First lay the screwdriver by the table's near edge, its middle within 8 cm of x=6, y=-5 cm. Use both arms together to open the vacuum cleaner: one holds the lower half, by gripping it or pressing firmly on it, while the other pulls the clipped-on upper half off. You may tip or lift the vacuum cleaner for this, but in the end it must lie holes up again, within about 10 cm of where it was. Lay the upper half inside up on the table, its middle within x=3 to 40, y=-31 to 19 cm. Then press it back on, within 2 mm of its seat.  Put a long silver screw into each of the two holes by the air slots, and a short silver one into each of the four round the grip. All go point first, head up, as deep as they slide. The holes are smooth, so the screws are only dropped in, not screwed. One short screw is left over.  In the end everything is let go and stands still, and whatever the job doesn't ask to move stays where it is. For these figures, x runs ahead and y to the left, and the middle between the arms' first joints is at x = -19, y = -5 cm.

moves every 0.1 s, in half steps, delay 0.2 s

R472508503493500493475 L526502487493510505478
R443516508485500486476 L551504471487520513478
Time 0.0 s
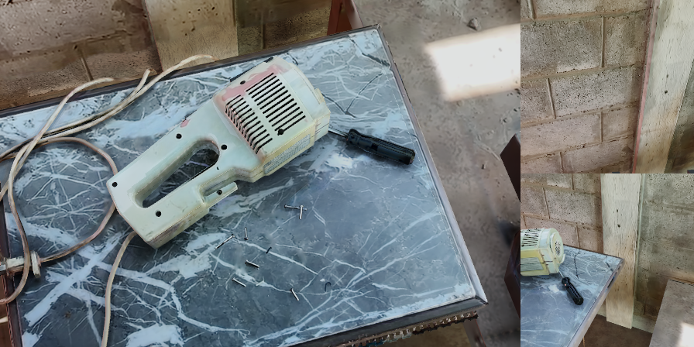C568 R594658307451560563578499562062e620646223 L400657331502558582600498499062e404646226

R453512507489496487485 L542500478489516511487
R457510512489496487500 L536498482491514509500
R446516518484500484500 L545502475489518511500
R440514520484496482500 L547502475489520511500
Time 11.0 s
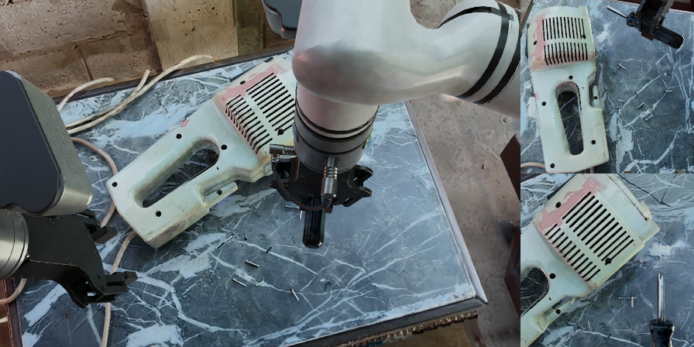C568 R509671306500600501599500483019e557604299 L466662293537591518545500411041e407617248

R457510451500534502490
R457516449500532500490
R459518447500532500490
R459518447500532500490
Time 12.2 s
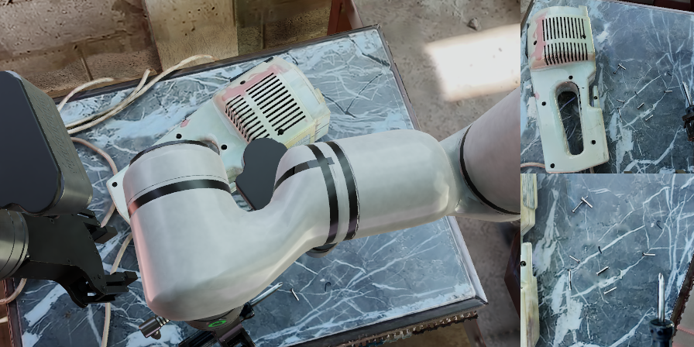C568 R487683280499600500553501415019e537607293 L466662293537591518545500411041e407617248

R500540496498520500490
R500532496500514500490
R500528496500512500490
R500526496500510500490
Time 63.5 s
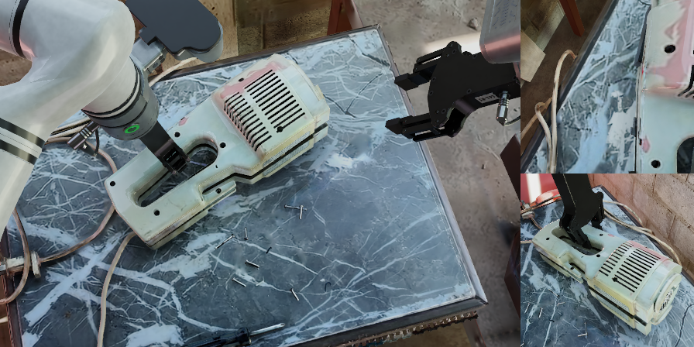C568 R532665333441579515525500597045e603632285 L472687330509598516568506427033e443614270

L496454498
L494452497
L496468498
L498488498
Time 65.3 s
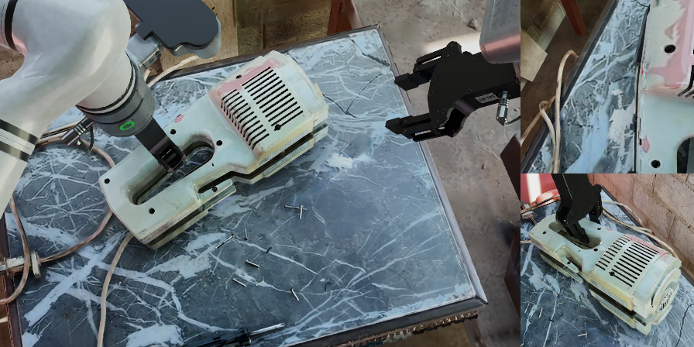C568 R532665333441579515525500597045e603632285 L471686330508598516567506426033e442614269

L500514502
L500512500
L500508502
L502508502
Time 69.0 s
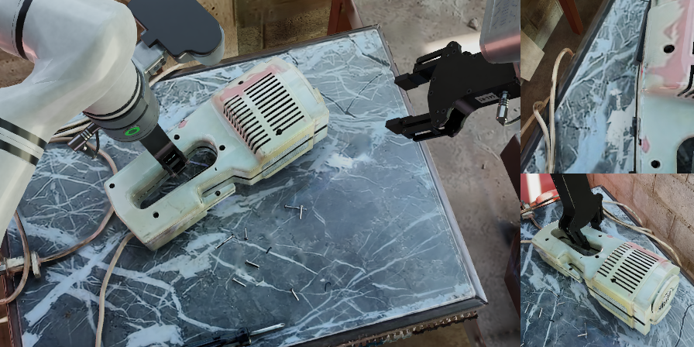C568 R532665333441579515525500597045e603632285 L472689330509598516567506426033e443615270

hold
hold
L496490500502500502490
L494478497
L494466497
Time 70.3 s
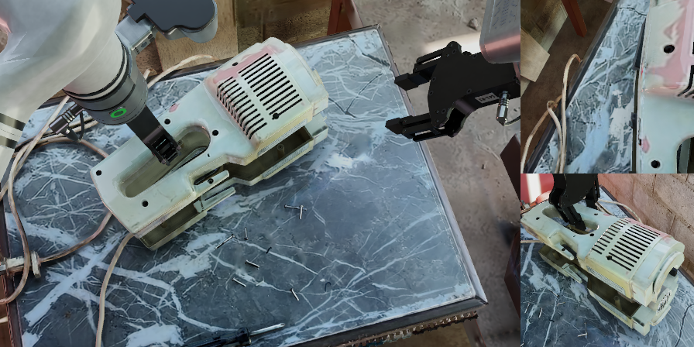C568 R532665333441579515525500597045e603632285 L471678329508598517567507426033e443609269

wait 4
L502520500500502502490
L504536502
L502534500500502500490
L500528500
L498528500
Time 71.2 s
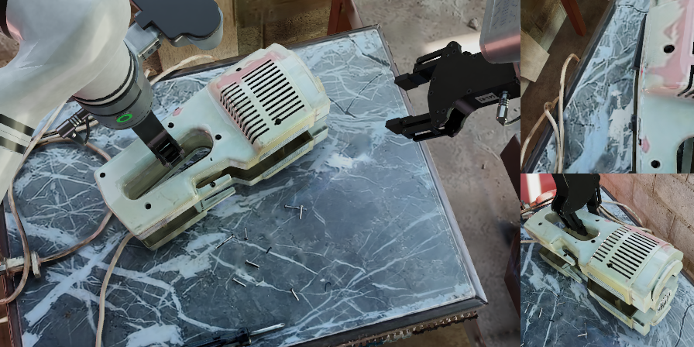C568 R532665333441579515525500597045e603632285 L471682329508598517566508425033e443611269

L498528500
L500522500
L500516502
L500516502502500502490
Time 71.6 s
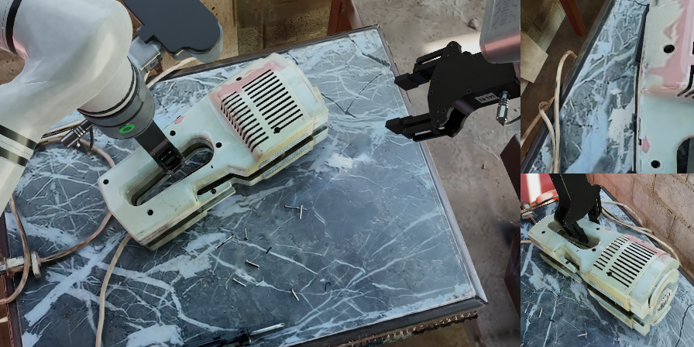C568 R532665333441579515525500597045e603632285 L471686329508598517566508425033e441614269

L498518500
L500512498
L500508500
L500508502
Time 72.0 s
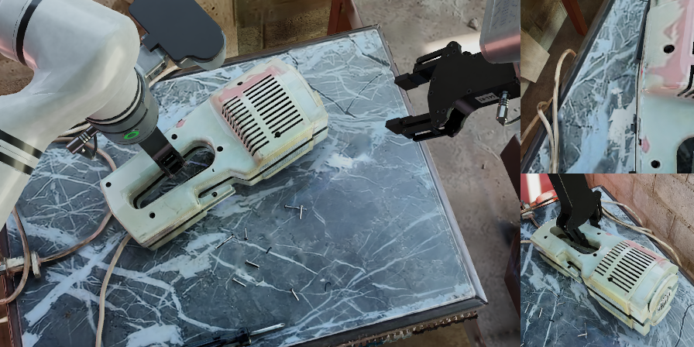C568 R532665333441579515525500597045e603632285 L471689330507598518566509425033e441616269

L500510502
L500510500
L498508498
L498508498
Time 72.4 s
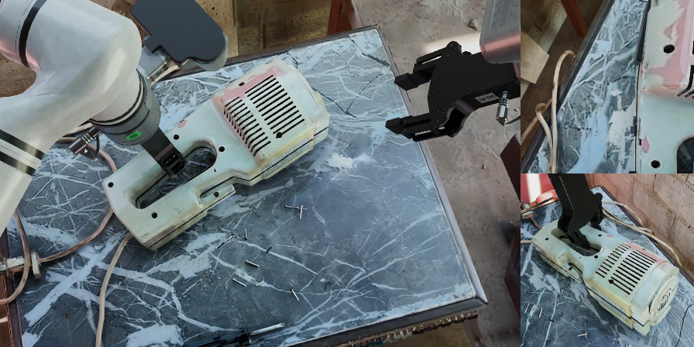C568 R532665333441579515525500597045e603632285 L472689330507598518566509425033e441616269

L498506498
L498506498
L498506498
L498506498
L498506498
L498504498
hold
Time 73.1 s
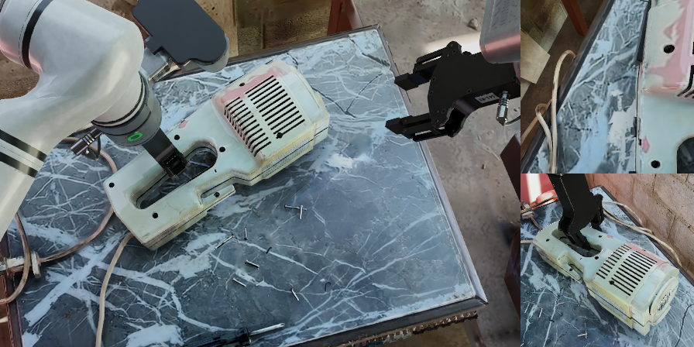C568 R532665333441579515525500597045e603632285 L472690330507598518566509425033e441616269

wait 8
L500504498502500502490
L500506496
L498508496
L499510494
L500508496
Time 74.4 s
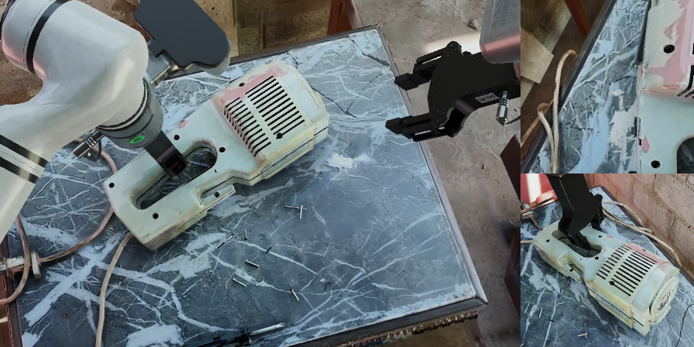C568 R532665333441579515525500597045e603632285 L472690330506598520566511426033e441617269

L502508500
L500510498
L501508494
L500504496498502500490
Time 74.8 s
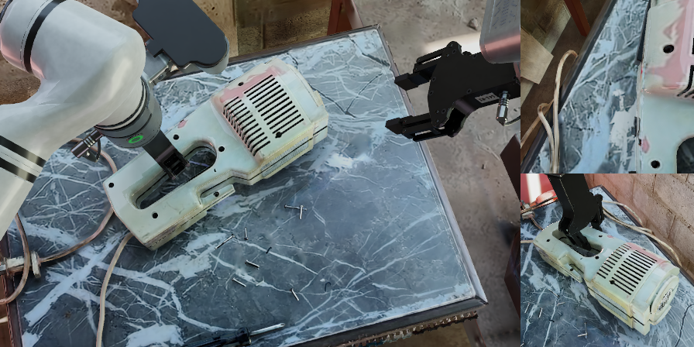C568 R532665333441579515525500597045e603632285 L472690330506598519566510426033e441617269

L502502496
L502498496494500497490
L502494498494500497490
L502494498
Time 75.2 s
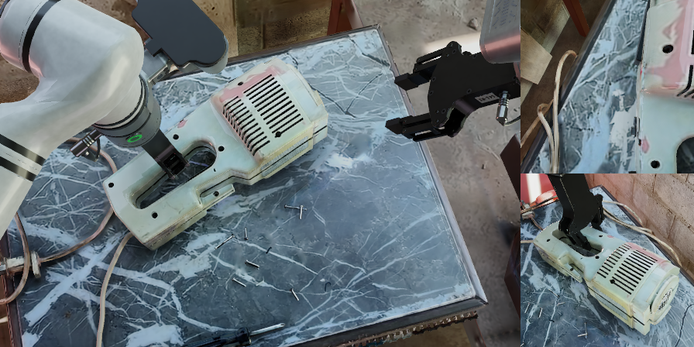C568 R532665333441579515525500597045e603632285 L471690330507598518566509425033e441617269

L504494498
L504494498
L504494498
L504494498
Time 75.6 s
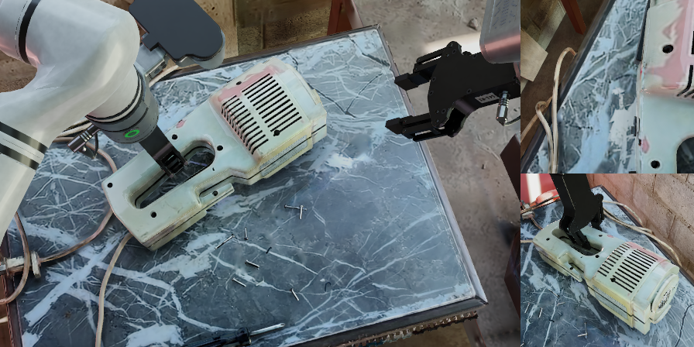C568 R532665333441579515525500597045e603632285 L471690330507598517566508425033e443616269

L504494498
L504496500
L502498502
hold
hold
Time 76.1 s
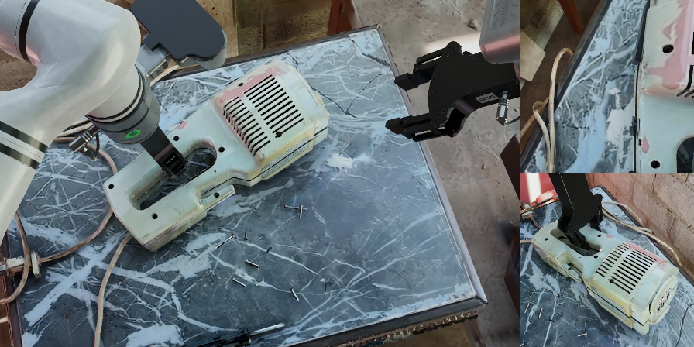C568 R532665333441579515525500597045e603632285 L472689330508598516566507425033e443615270

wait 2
L500488500502502502490
L498478500
L496466498
L498458496
L498452496
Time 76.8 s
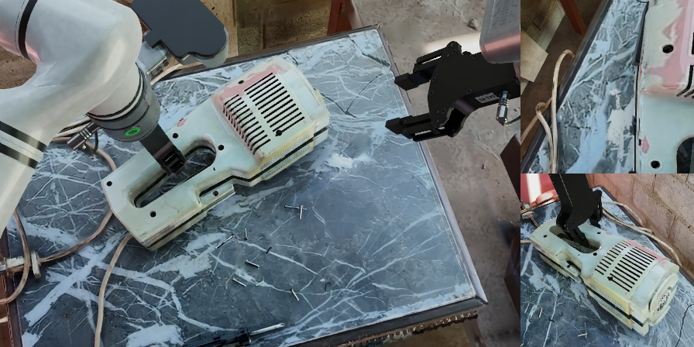C568 R532665333441579515525500597045e603632285 L471686329507598517565508425033e443613269

L498450498
L498468500
L500488500
hold
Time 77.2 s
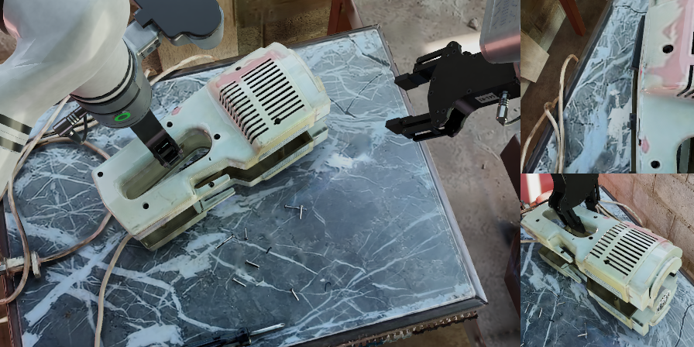C568 R532665333441579515525500597045e603632285 L471678329507598517565508425033e443609269

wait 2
L502512498
L502526498
L500536500
L498536500
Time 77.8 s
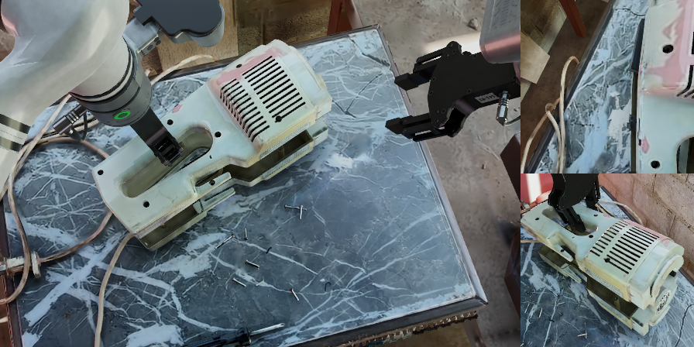C568 R532665333441579515525500597045e603632285 L471680329507598517565508425033e442610269

L500522500
L500520500
L500520502
L498522500
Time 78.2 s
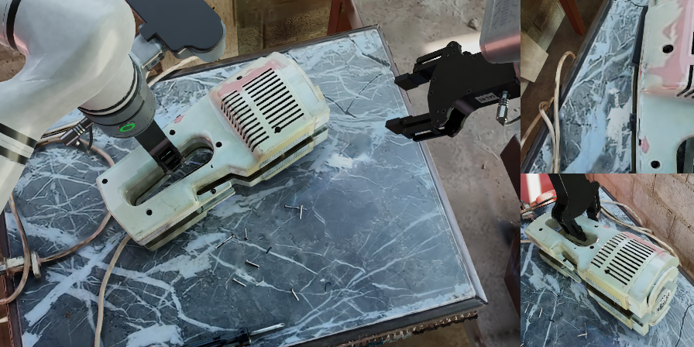C568 R532665333441579515525500597045e603632285 L471684329507598517565508425033e442613269

L500516500
L500514500502500502490
L500516502
L500512500
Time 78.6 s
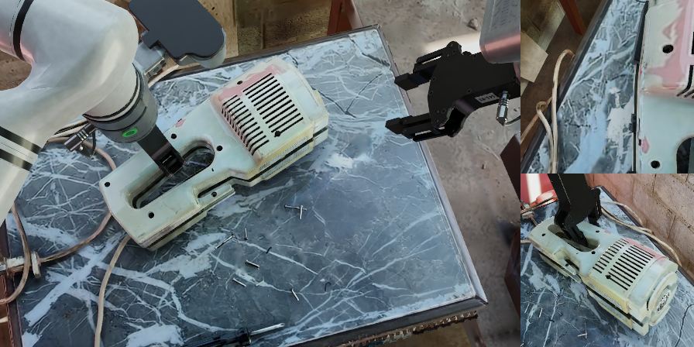C568 R532665333441579515525500597045e603632285 L471687329506598518565509425033e441615269

L500508500
L500508500
L502508500
L502508500
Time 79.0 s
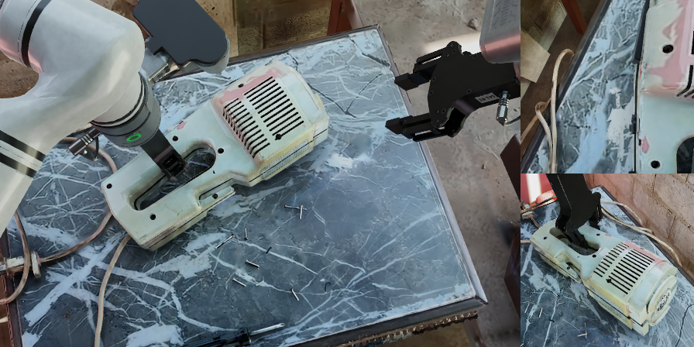C568 R532665333441579515525500597045e603632285 L472689329506598518565509425033e441616269

L500506500
L498504498
L498504498
L498504498
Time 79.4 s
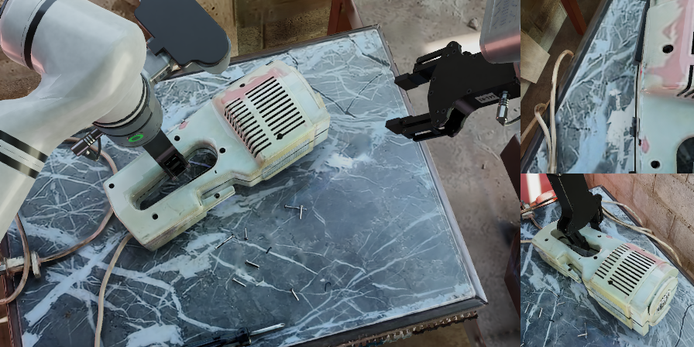C568 R532665333441579515525500597045e603632285 L472690330506598518565510425033e441616269

L498504498
L498504498
L500504498
L500504498
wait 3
L500500498500500500514
L500500498500500500509
L500500498498500500506
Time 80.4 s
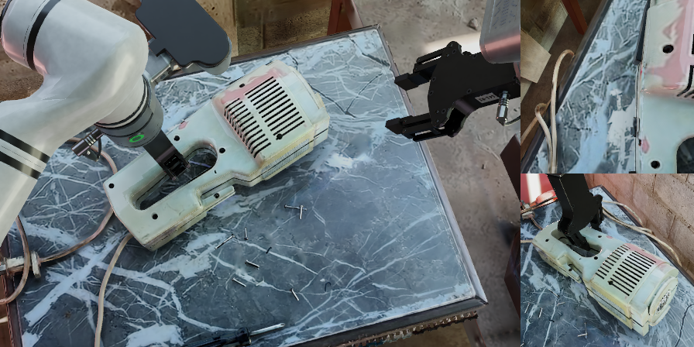C568 R532665333441579515525500597045e603632285 L472690330506598518565510425034e442616269

L500496504
L502496504
L502496504
L500496504501500494500
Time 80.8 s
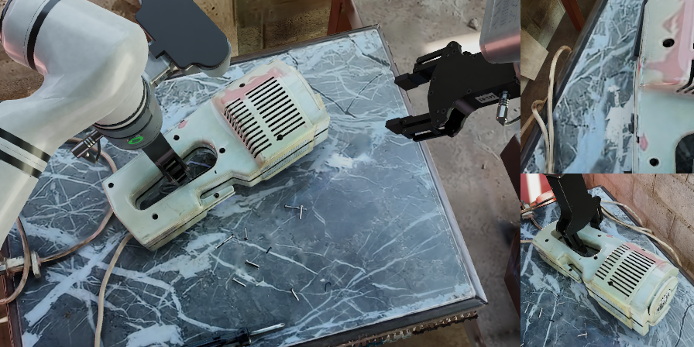C568 R532665333441579515525500597045e603632285 L472690329506598517565509425041e441616269

L500494502499502490500
L496496502497500490500
L498498500497500488500
L498498500499500492500
